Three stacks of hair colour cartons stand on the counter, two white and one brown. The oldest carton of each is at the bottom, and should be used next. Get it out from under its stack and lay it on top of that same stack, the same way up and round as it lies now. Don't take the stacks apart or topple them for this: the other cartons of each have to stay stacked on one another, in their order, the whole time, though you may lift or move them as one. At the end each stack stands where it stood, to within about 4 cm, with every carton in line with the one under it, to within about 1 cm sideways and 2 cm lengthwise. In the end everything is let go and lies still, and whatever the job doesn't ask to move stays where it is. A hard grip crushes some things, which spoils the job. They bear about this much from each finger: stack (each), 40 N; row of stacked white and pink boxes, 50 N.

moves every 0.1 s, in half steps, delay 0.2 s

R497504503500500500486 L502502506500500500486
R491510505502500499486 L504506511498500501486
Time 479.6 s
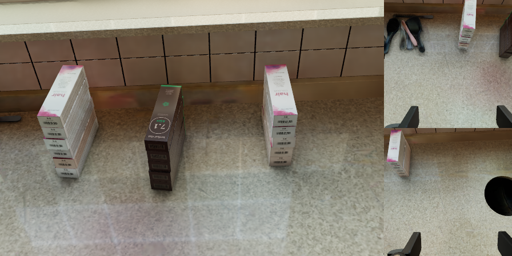C544 R598590343503588547600499495087 L412592345502588547600497501087

R470534518506498500488 L509522543496502501487
R450556526511498501500 L515534569492504500500
R425582540515496502500 L523552606490504501500
R414596548517496501500 L527558621488504502500
R403608553519494500500 L530566635486506502500
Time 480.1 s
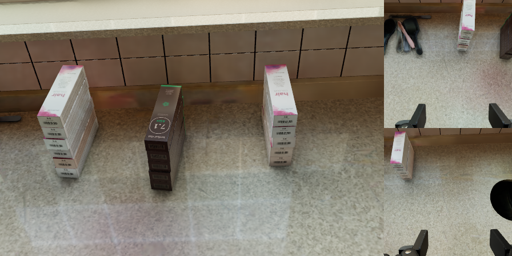C544 R592597347502586551600499496073 L414597353503590545600497499074

R403608553520494502500 L530564637486506502500
R402608554520494502500 L530564637486506502500
R404608555520494502500 L532564637488506502500
R402610554519494500500 L530566637486506502500
R403610553519496500500 L530566637486506502500
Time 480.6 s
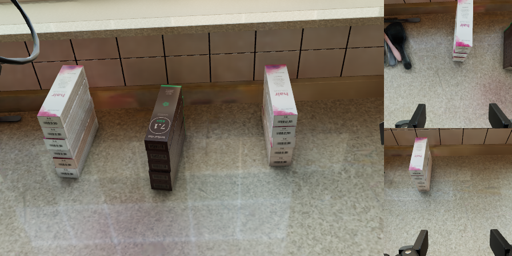C544 R573617357499578562600501500073 L420610380503593536600499496074

R403610553517496501500 L530566637486504502500
R403610553519496500500 L530566637486506502500
R395604552517494501500 L529564627486504502500
R387600548517494501500 L527558619488506502500
R378586544513496500500 L520546592490504501500
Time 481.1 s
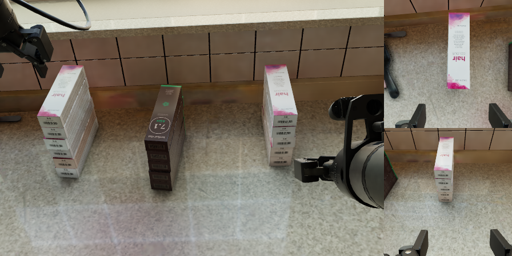C544 R548644371495567574600501505073 L428626414502597524600500491074

R372578540513496500500 L515538575492504500500
R363566538513498500500 L510526547
R360566535513496500500 L509518535
R356562536511498501500 L506510519
R356564536511496501500 L502506514
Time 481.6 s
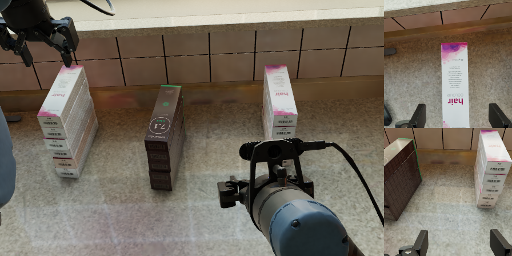C544 R523661379493559580600501508073 L431634432502598518599500488074

R354562537511498501500 L499502504
R354564535511496501500
R351558532511498501500
R350554530509498501500
R345538525506498500500
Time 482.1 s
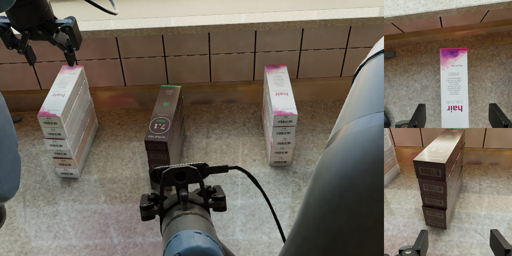C544 R487676388490551585599501511073 L432636434502598518599500488074

R343528522
R342514516
R345510515
R353508527
R362510541
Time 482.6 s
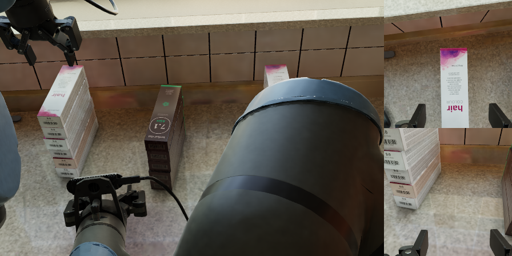C544 R452683394489548587599501512073 L432636434502598518599500488074

R399510540
R434508529
R473506513
R487504506
R500504500
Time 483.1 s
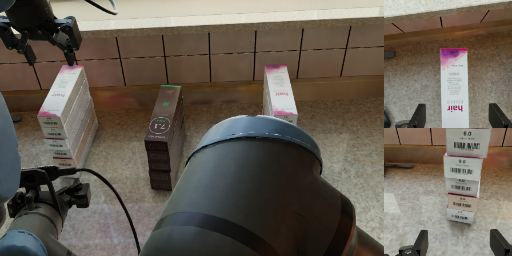C544 R429684400489548587599501512073 L432636434502598518599500488074

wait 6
R501502504502506499500
R502502508502510499500
R506502525502526499500
R508502539500536500500
R511502562501534502500
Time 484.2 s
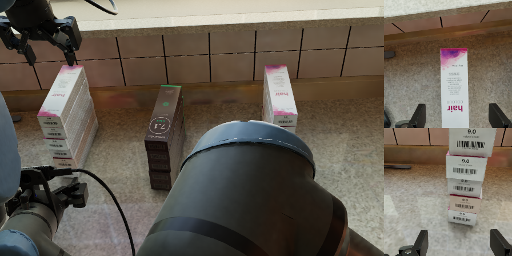C544 R428685402492547588600500509073 L432636434502598518599500488074

R512500574501524502500
R512500578500510500500
R509500575
R507502555
R504500541
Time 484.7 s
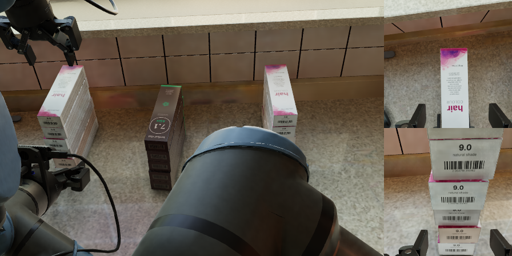C544 R430685415510547588599501488073 L432636434502598518599500488074

R502498518
R501498510
R499500503501500502460
R499500503501500502460
R499498503500500500460
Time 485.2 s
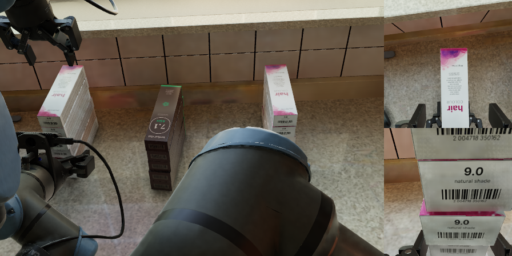C544 R431685423510547587599500489073 L432636434502598518599500488074

R500498500500500500460
R500498500500500500460
R500498500500500500460
R500498500500500500460
hold
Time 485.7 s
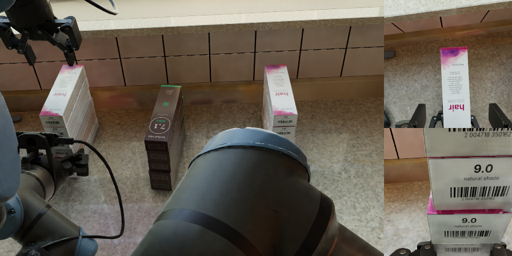C544 R431685423510547588599500489045 L432636434502598518599500488074

hold
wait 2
R500496500
R500490500
R500484500
R503482497
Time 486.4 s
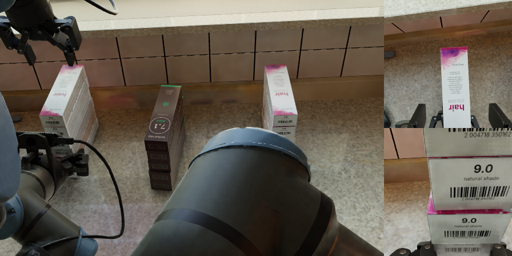C544 R431685423510547587599500489045 L432636434502598518599500488074

R506484494500498500490
R516490478500492500490
R525494467500486500490
R542498445502478499490
R551496436503474501490
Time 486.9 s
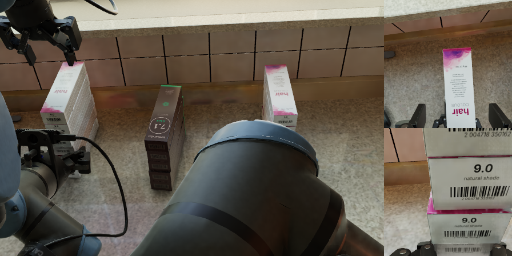C544 R433683421507548588600500491045 L432636434502598518599500488074

R562496422501470502490
R565494419500470500490
R568496416500468500490
R568496416500468500490
R567498418501468502490 L500510500
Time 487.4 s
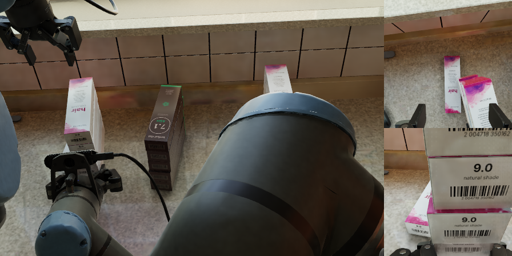C544 R444682407491547588600501510045 L432636434502598518599500488074

R565498419500470500490 L500520500
R554502431500474500490 L500562500498500501500
R545504442500478500490 L500594500
R529510464500486500490 L500628500
R520512477500490500490 L500632500
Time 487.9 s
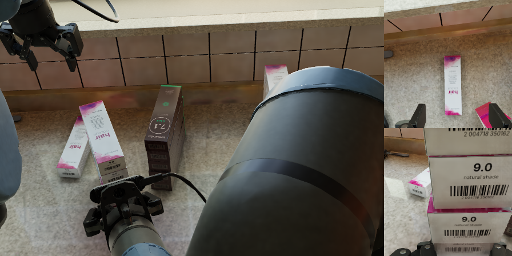C544 R460683388469548582594500535045 L432642434502598518599500488074

R506508492 L500634500
R503506495 L500626500
R499504498 L500592500500498500500
L501560497
L501524497
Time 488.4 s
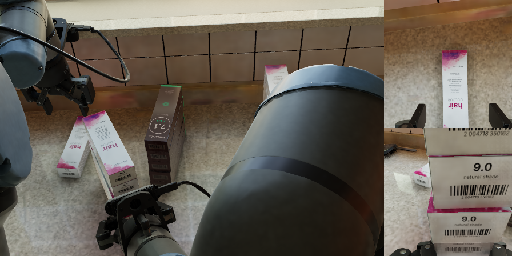C544 R464684384464548580592501540045 L432668435502598517599500488074

L501510497
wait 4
R500502500 L503506501
L503510501
R500508500 L503532501
R500512500 L502550499
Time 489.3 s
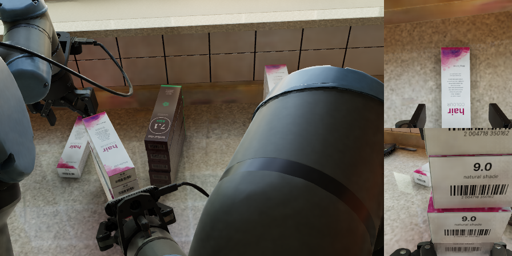C544 R464685384464548580592500540045 L432676434502598517599500489074

R500516500 L502570499
R500516500 L500574500
R500510500 L500564500
R500508500 L500552500
L500528500
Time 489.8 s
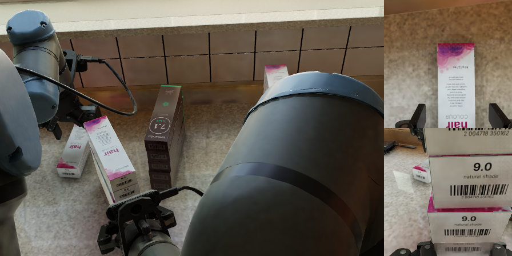C544 R464687384464548580592500540045 L432687435502598517599500489074

L500514500
L499504498500500500460
L499504498500500500460
L500502500500500500460
L500500500500500500460
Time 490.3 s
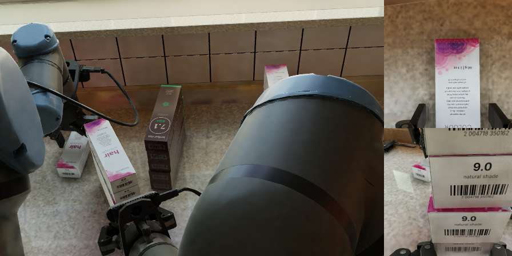C544 R464688384464548580592500540045 L432692434502598517599500489065

L500500500500500500460
L500500500500500500460
L500490500500500500460
L500482500
L500440500
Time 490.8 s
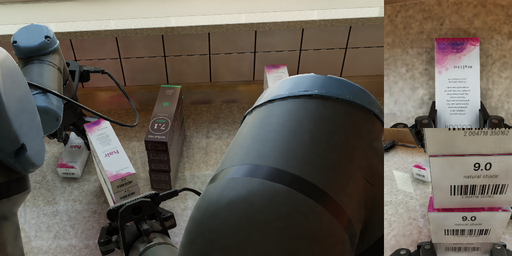C544 R464688384464548580592500540045 L432693434502598517599500489044

L499402504
L499366504
L501360504
L503354503501498502490
L504356505501494502490
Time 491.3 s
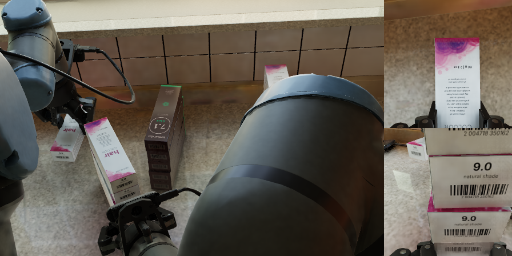C544 R464688384464548580592500540045 L432677434502599517599500489044

L503380503
L501404502
L500446500
L501470502
L501490502
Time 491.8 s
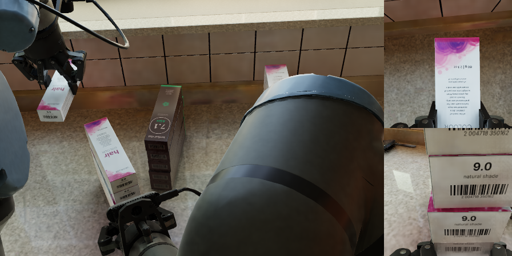C544 R464688384464548580592500540045 L432652435501599516600501492044

L501490502
L500492500
L500494500
L500494500
hold
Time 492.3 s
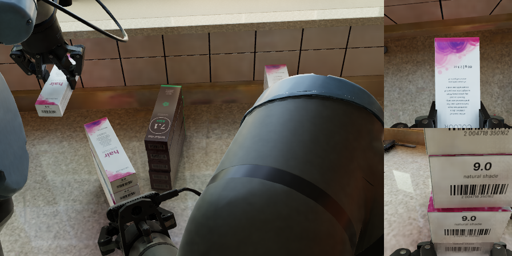C544 R464688384464548580592500540045 L432649435501599517600501492044

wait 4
R497500503500502500490
R495500506
R484500522500508500490
R475500533500512500490
R455500556500522500490
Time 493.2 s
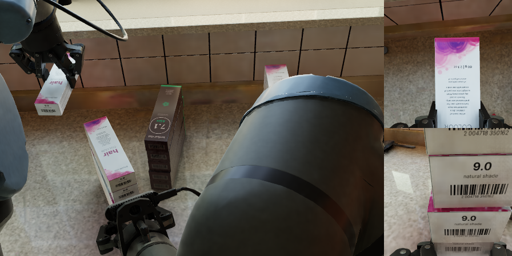C544 R463688384465548581592501539045 L432649435501599517600501492044

R446500567500526500490
R433500580500530500490
R433500582500530500490
R432502584500532500490
R434502583500532500490
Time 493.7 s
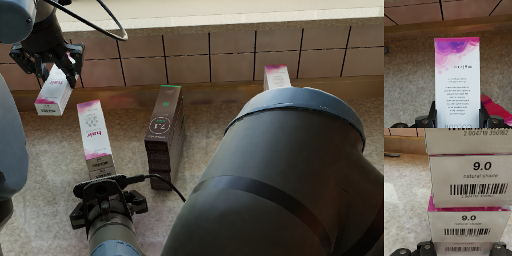C544 R452688398480547586597501522045 L432649435501599517600501492044

R434502583500532500490
R435500581500532500490
R444500570500528500490
R455502558500522500490 L500500500
R472506538499514498490 L501500502
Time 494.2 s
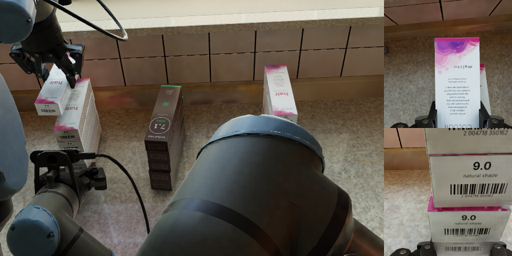C544 R438688415499547588600501500045 L432649435501599517600501492044

R482508524497508499490
R496514508 L503500503
R499518504496502501490 L503504501
R503518501 L503504503499502498490
R501514502 L501506502
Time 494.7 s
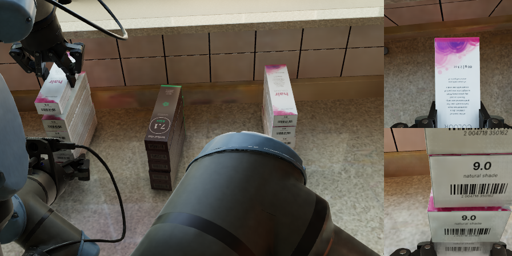C544 R431689423509548587599500489045 L433648435501599517600501492044

R502508499 L501508502
R502506499497500499490 L499510503
R502504499497500499528 L499522503
R502504499497500499528 L500530500
R500498494500498500528 L500536500
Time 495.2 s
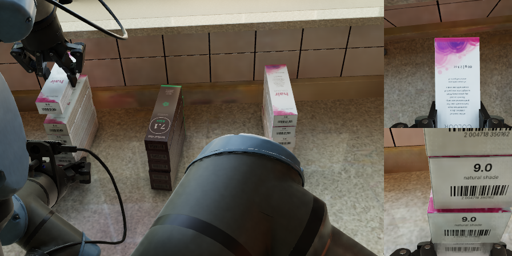C544 R431692423510549586599500489045 L433649436501599517600500491044

R500494485500494500520 L500536500
R493482450500484500508 L500526500
R488472420500474500500 L499518498
R486466400500468500500 L499510498500500500529
R486466402500468500500 L500508500500500500529
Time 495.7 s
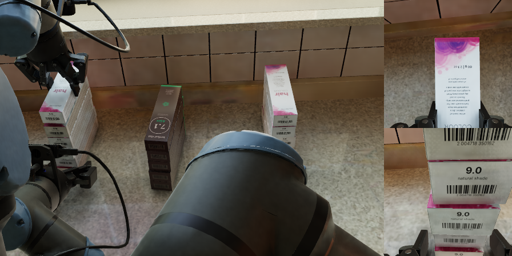C544 R431691420507550586600500492073 L433654436501599517600500491044

R490474428498478501500 L500506500500500500529
R492484454500486500500 L500504500500500500523
R498494486 L500504500500500500511
R498496494 L500504500
hold
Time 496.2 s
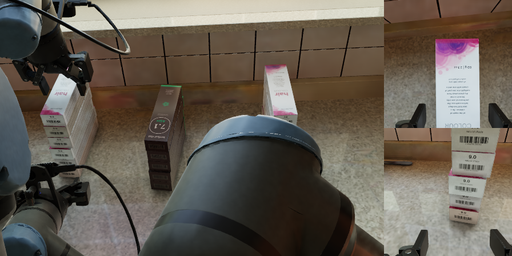C544 R428685402489550586599501512073 L433655436501598517600500491073

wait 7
L500486500
L500472500
L502444499
L506420498
L533436492
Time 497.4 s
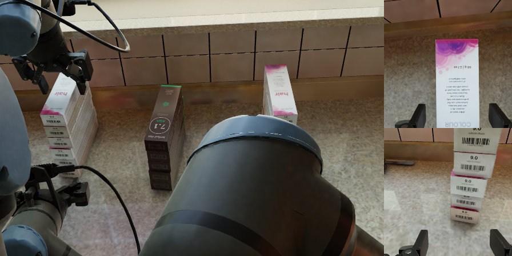C544 R428685401489550586599500513073 L433653436501599517600500491074

L558464484
R508500487 L601492475500504500500
R518500476500502500500 L624494468500506500500
R551500457502508499500 L646498463500508500500
R581500450503514501500 L648498462
